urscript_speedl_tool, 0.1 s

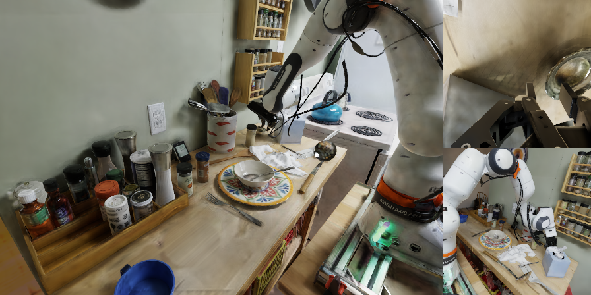R 255 406 1083, 5 92 39, -64 -27 72, 35. Camera 468, 2 45 90, 100 -4 0

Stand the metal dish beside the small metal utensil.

speedl(in_tool([0.000, 0.000, 0.000, 0.00, -0.03, -0.01]), a=5)
rq_move(154)
